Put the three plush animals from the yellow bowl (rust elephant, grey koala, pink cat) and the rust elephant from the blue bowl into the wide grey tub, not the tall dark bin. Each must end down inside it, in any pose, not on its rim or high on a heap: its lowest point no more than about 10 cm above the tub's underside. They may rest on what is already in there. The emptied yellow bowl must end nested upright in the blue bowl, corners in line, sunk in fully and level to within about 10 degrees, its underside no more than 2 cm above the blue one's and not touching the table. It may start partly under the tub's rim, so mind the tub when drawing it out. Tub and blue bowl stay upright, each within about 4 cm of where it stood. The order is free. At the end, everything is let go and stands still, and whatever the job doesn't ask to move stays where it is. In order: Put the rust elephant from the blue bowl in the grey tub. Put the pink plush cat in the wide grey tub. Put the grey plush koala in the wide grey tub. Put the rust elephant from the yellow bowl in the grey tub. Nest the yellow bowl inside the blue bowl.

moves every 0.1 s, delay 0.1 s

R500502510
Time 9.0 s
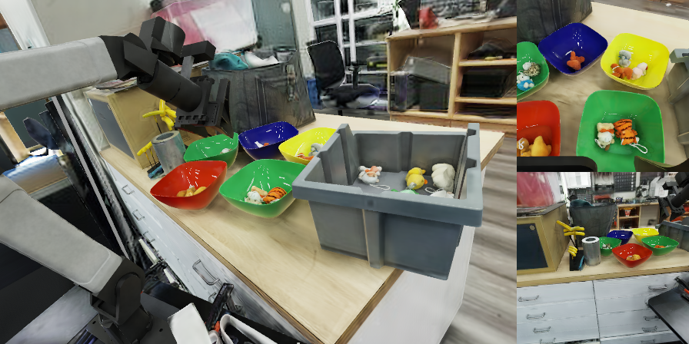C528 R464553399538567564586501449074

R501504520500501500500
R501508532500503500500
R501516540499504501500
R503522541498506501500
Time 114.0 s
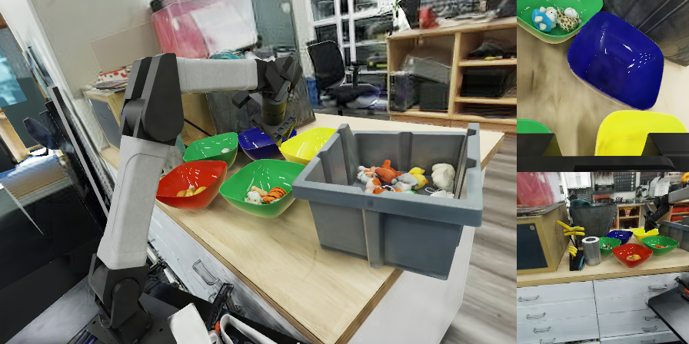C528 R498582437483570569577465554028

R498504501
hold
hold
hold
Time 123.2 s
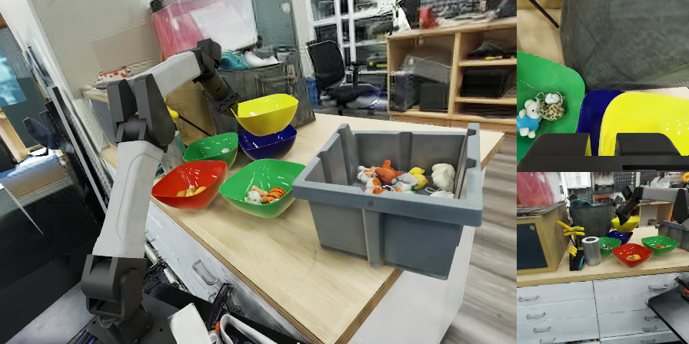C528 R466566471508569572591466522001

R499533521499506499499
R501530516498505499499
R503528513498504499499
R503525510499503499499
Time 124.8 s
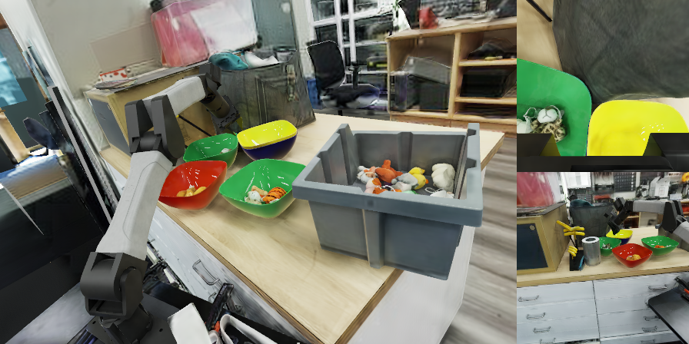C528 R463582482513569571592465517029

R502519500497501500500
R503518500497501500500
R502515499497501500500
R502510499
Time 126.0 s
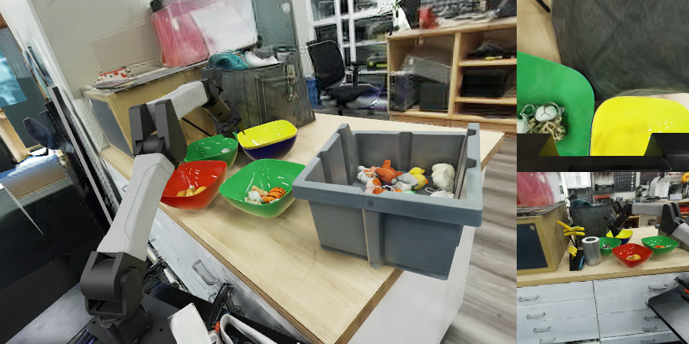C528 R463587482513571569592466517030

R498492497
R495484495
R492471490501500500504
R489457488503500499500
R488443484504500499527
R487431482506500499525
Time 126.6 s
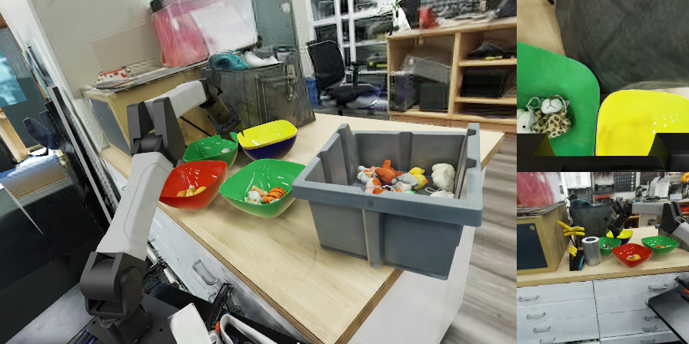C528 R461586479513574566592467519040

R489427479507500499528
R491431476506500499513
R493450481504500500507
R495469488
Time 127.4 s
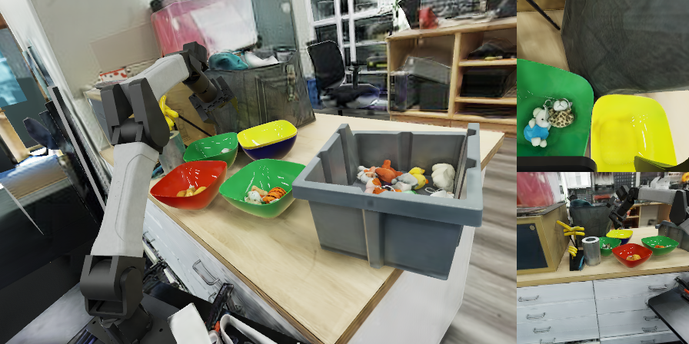C528 R459566473514570570592465518074

R497488495
R498487497
R498487499
R498491499
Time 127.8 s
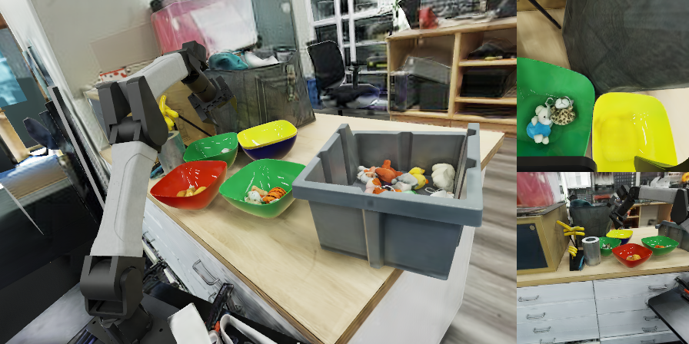C528 R458566472513571570592465518074

R499497500
hold
R500504501
R500503501
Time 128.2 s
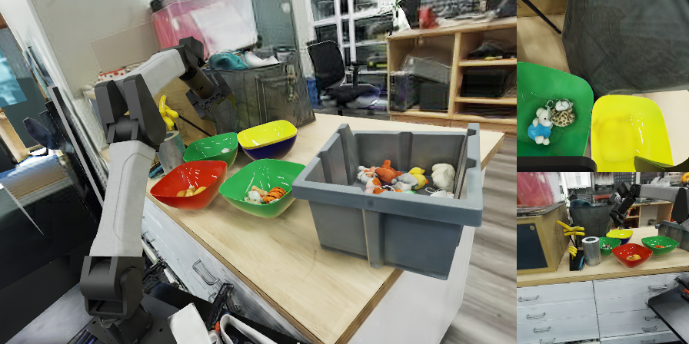C528 R458563472514569571592465517074

R500503501
R500503501
R500502501
R500502501
R500502501
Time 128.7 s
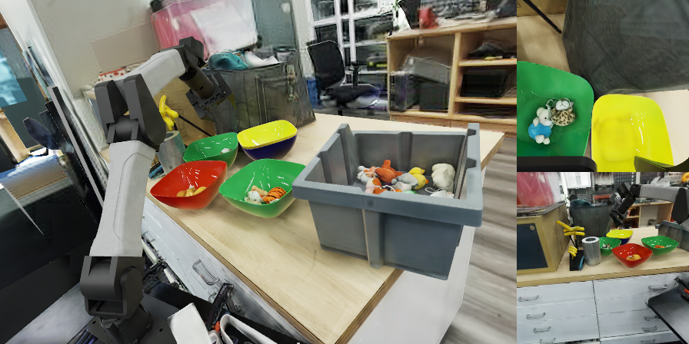C528 R458563472514569571592465517074

R500502501
R500502501
R500502501
R501502501
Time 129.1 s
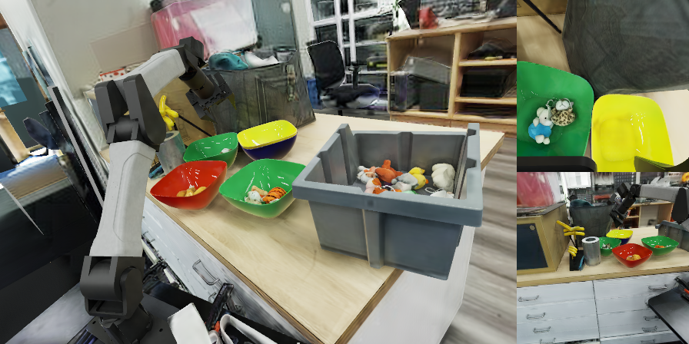C528 R458563472514569571592465517074

R501502501
R501502501
R501502501
R501502501
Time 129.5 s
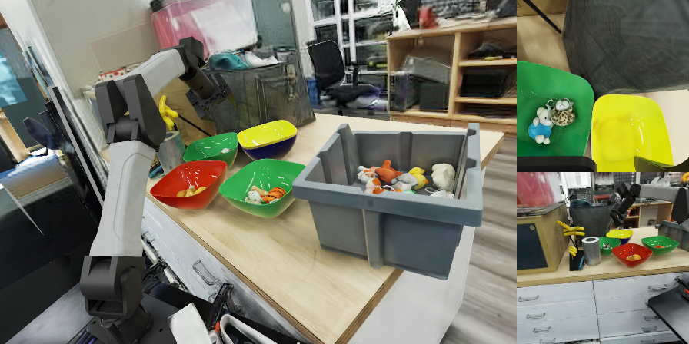C528 R458563472514569571592465517074

R500502501
R501502501
done
